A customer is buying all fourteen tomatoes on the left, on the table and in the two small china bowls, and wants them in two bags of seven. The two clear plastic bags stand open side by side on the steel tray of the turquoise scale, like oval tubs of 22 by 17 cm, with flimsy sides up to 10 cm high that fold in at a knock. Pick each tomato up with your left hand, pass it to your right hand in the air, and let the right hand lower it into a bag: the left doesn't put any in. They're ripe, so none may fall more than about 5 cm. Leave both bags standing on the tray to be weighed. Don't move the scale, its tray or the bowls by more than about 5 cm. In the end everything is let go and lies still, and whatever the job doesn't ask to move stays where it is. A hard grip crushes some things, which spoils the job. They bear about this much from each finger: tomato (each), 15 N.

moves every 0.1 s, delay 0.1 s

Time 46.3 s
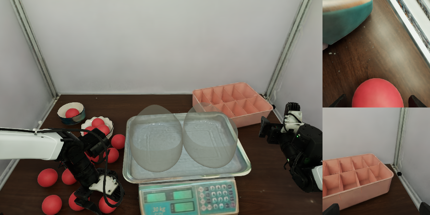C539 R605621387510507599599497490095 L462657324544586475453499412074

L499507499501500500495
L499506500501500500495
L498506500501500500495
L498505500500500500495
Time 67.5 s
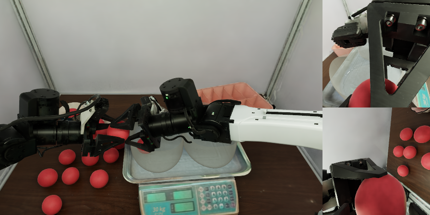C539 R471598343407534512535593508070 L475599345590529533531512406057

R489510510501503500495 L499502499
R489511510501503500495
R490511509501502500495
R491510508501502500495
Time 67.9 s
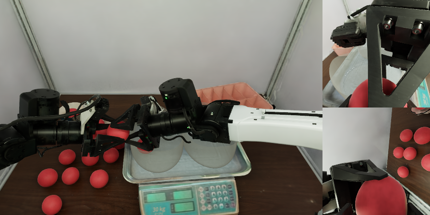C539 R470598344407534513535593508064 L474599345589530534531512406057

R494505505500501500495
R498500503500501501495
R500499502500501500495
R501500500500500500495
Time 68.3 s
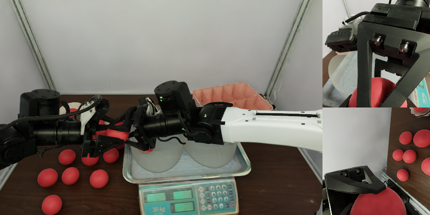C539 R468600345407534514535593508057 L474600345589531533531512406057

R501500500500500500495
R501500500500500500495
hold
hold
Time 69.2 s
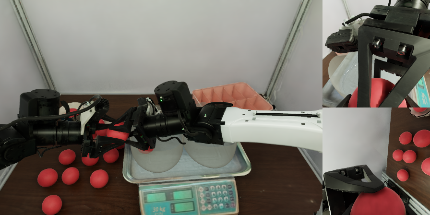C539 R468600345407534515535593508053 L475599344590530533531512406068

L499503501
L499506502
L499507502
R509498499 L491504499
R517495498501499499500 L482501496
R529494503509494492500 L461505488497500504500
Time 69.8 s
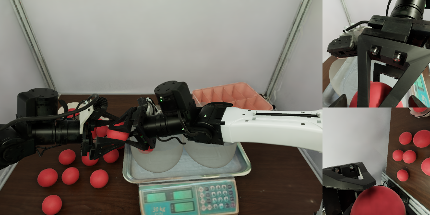C539 R468601345407534515536593507053 L474597344590527533530513406075

R538489507518489485500 L443512479496501507500
R540487514527483479500 L431532471493504512500
R537488520533479474500 L428551463489507517500
R531492518535475471500 L430568458484510521500
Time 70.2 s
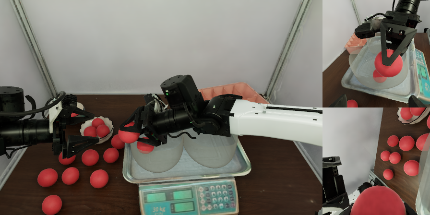C539 R476601349412545514547585522053 L455595343587529541537519409075

R528505516535473467500 L432574452481513521500
R527524516533473462500 L436569447481515521500
R531536518532474459500 L437565443482517521500
R534534521533475459500 L437565442482518524500
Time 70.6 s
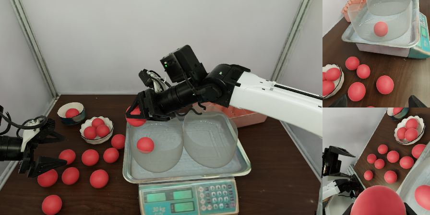C539 R480595355421559515555559559053 L433614339577552537535515407075

R536527522534476460500 L437567443482518528500
R537520523535476461500 L449563446481519530500
R536517524535476461500 L465558450481520528500
R535517525534477462500 L484542459484518521500
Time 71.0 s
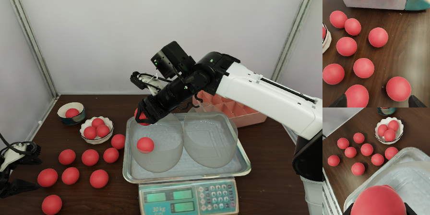C539 R486600362439576523552517584053 L412632331561575525527511404075

R534516524532478463500 L490531469486512515500
R531515521528480466500 L496519477489507508500
R526510519525483471500 L501511481490505504500
R520507516519487477500 L504506482491503500500
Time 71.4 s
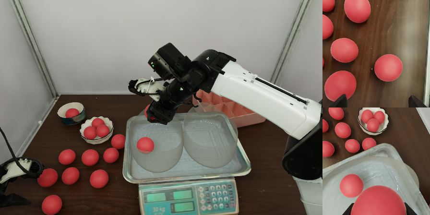C539 R493604368457582537534478591053 L408640326550586515515508402075

R516506512514490482500 L507504482491503499500
R512507507508494487500 L508503482491502498500
R509508503504496490500 L508503483491502497500
R507508501502498493500 L508502484492501497500
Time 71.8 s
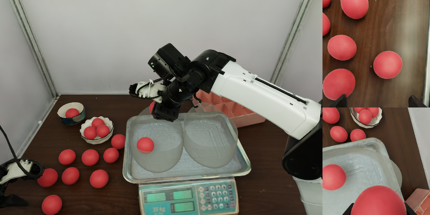C539 R496603372464582545523461589053 L407641326548587513514507401075

R506508500501498494500 L507501486493501497500
R506508499500499495500 L505500489495500497500
R505506499500499496500 L504500493497500498500
R504504499 L502500497
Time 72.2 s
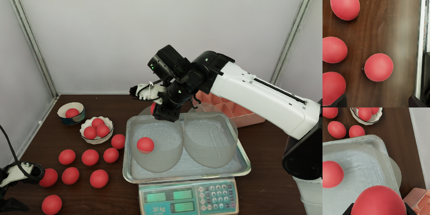C539 R497604372466582545520459589053 L409642323549587508513502401075

R503502499
R502501499
R502500499
R501499499 L499500502
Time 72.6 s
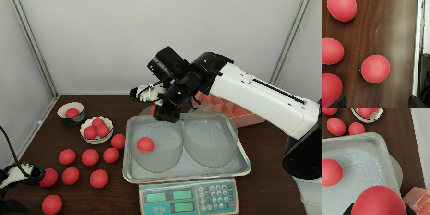C539 R498606372467583545519459589053 L409642321550586506513500401075

R501499499
R501499499
hold
R500498500
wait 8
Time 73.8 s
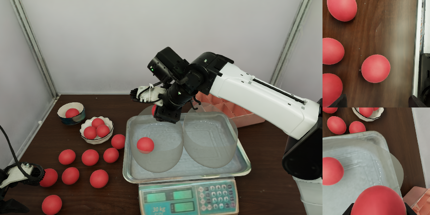C539 R498606372468583545518459589053 L409642321550586506513500401075

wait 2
R501506500498500498500 L503506501
R501514501497500496500 L506513502
R503530503493500491500 L511522503
R504544506490500487500 L515527504
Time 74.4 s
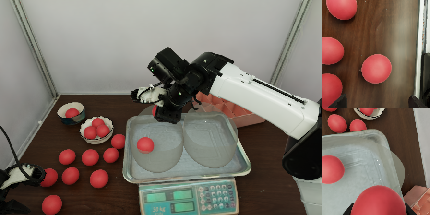C539 R499607372469584544518460590053 L410644321550586506512500401075

R504554508489500486500 L516527506
R507557507488500486500 L514525508
R510547507491500489500 L512521510502497500500
R510536508493500493500 L511519510502497500500
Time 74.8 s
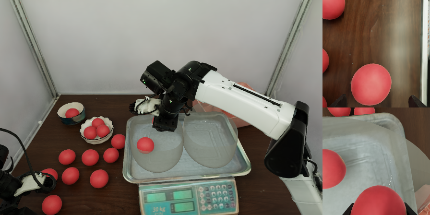C539 R499620373479591537513465593053 L414652321550586504510498401075

R508527507495499495500 L510515509502497499500
R506525505495499496500 L509513507502497499500
R502519505497499498500 L507508506501497499500
R500517504497499498500 L506505505
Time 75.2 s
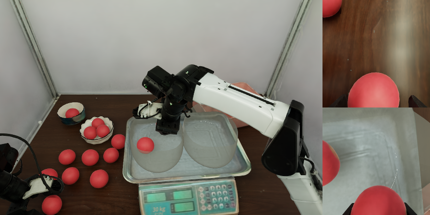C539 R502624374483593534512468594053 L416657322549587505511499401075

R500516504 L504502505501498499495
R500514504 L504502503501498499495
R500514504 L504501501500499499495
R500514504 L504501500500499498495
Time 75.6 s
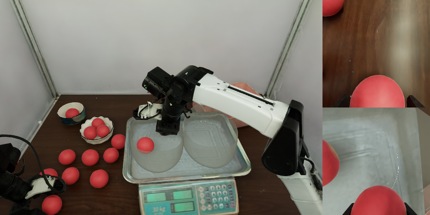C539 R502625374483593533511468594053 L417658323549587506512500401071

R500513503 L504500500500499498495
R500510502 L504500500500499498495
R499505501 L503500500500499499495
L502499501500500499495
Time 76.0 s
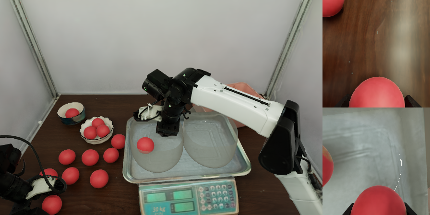C539 R502628375485593532511469595053 L417659323550587506513500401065

L501499501500500500495
L501499501500500500495
L500499500500500500495
L500500500500500500495
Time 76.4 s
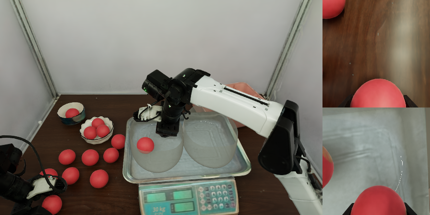C539 R502629375485594532511470595053 L418659323550586506513500401058

L500500500500500500495
L500499500500500500495
hold
hold
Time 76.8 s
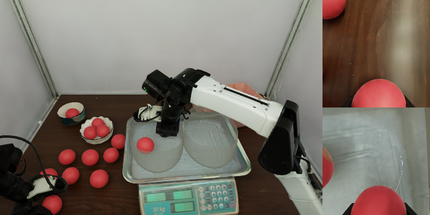C539 R502629375485594532511470595053 L418659323550586507513500401053

hold
hold
R500499499500500500508 L498493500
R500499499500500500508 L496487500
R499493498501500501507 L495469500501500498500
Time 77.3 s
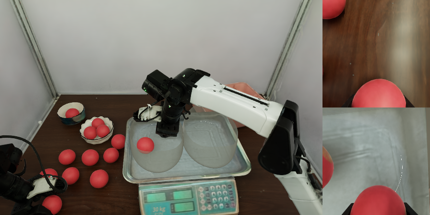C539 R502629375485594532511470595057 L418658323550586506513500401053

R497487496501500502500 L494454502503499495500
R494469492504500505500 L511437507507498484500
R491453489506500508500 L531429508509498474500
R491438483502506516519 L553428510509498467500
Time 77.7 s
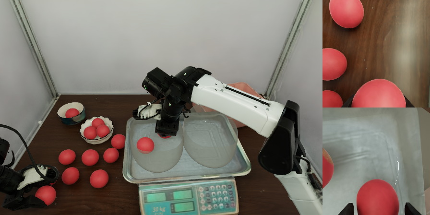C539 R501626376482593533512468594061 L417646326554583513517504402053

R490427476498510523519 L565427513510498465500
R490434468488517530512 L572429518509496467500
R492445463479521533500 L573429525508493469500
R492457459472524535500 L572430535507491471500
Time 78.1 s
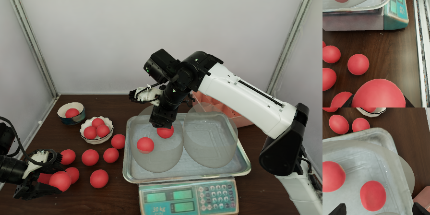C539 R496610373467588535526472593079 L435629327574564518516510402053

R490466459468525536500 L573431542506489473500
R486474462465525537500 L571435546505488475500
R481475465465526538500 L568439549507487478500
R478473468465526539500 L557444550508485481500
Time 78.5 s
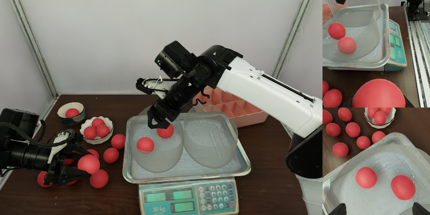C539 R495604361450584520550509586079 L457615330586547518516508402052

R477471471465526540500 L549444549511485483500
R477469471465526541500 L535446542513487485500
R477468472466525541500 L525448535514489486500
R476467473467524540500 L515456528513491489500
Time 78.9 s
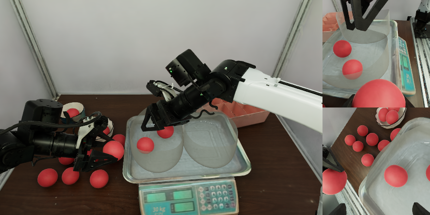C539 R492604353431572511561550561079 L471609338589541523523504403052

R475465475469523539500 L509464523512493491500
R473467476473519536500 L506469519511494493500
R474469478476516533500 L505471516511495493500
R476471484481513528500 L504472516511495493500
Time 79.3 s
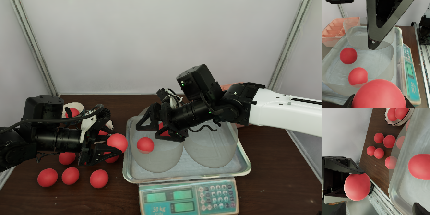C539 R488602347416553511554579528079 L473606341589538526526504404052

R479473488484511524500 L505472515511495494500
R477477493490508518500 L504473513510496494500
R475483497494506514500 L504478510509497495500
R472491500497504509495 L502487507506499496500
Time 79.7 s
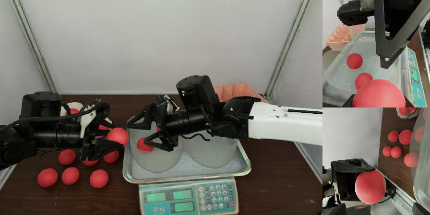C539 R482599344409539513541591511079 L474602343589533531530509405052

R469500503498502506495 L501494503503500498500
R468501504499502504495
R469495503501501505495
R475495501501501504495
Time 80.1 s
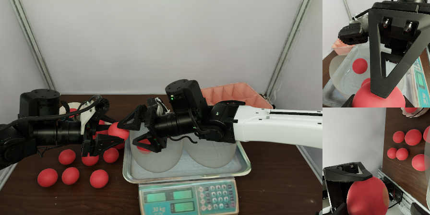C539 R474601345408537513538592508074 L474600345589530534532512406052

R480497499501501503495
R488495499500501503495
R492494499500502503495
R494494498500501502495
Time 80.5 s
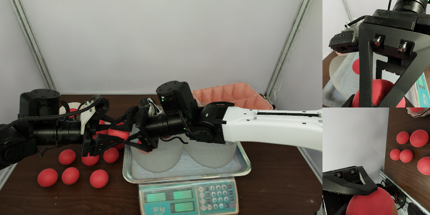C539 R469602346407535513536593508067 L474599345589530534531512406052

R494495498500501502495
R495495499500501502495
R495496499500501502495
R496497499500501501495
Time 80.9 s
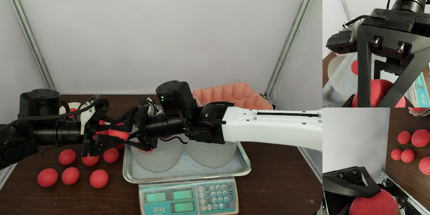C539 R469601345407534513536593508061 L475599344590530533530512405052

R497498499500501501495
R498498499500501501495
R499499500500500500495
R500499500500500500495
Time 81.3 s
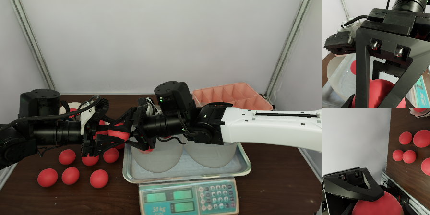C539 R468600345407534515535593508054 L475599344590530532530511405052

R500499500500500500495
R500500499500500500495
R501500499500500500495
hold
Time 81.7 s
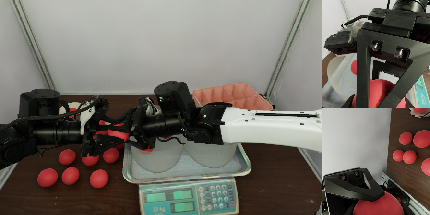C539 R468600345407533515535593508050 L475599344590530532530511405052

hold
hold
L499501501500499500528
L499501501500499500528
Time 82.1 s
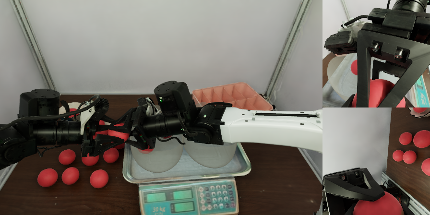C539 R468600345407534515535593508049 L475599344590529532530511405057

L500501501500499500519
L500505501
L500506501
L500506501
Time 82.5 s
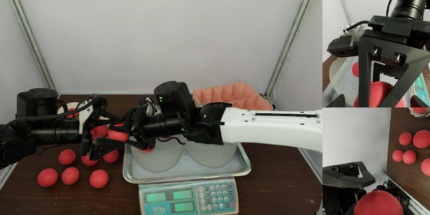C539 R468600345407534515535593508049 L474598344590528533530513406080

R508497498 L493504499
R516494497501499500500 L486502497
R529494502508494493500 L468508493497499505500
R540487507515489487500 L454515488495500507500
R542483513524482481500 L448541486490500515500
R541484521529478477500 L449566485484502521500
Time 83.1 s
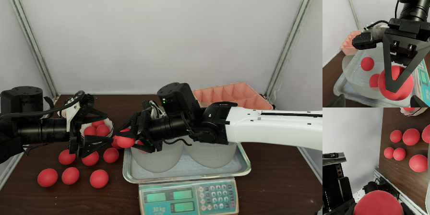C539 R474604345410542512544589513049 L464596346587528539536516408080

R536488521532474475500 L455590485478502528500
R533501517532472471500 L457601484474502532500
R531520516531472466500 L463601482472501534500
R533530517530472463500 L466595482473500535500
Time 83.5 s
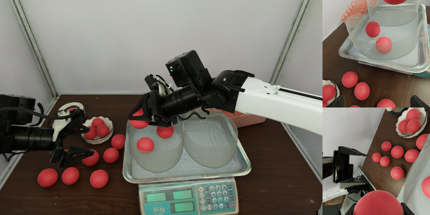C539 R482595353417555512554570547049 L449614347576553538538512408080

R535528519529474464500 L472580482477499533500
R537521521528476466500 L476566483481498529500
R535515519525479471500 L483549483485499523500
R532512517522482474500 L487537484488499517500
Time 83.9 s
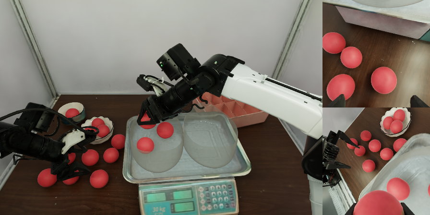C539 R487601358434574513556537574049 L442635346557578527538505408080

R527511513516486479500 L490526485490499512500
R522508512512490484500 L492519485491500508500
R517506509507493490500 L494515484492500505500
R513504507504496493500 L496513484492500504500
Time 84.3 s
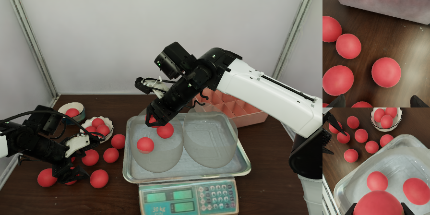C539 R492604360446583517550515585049 L440640346548584525538506408080

R509501507502498496500 L497512484492501503500
R508500507501499497500 L497512484492501502500
R507499507 L498511485493501502500
R507500506 L498508489494500501500
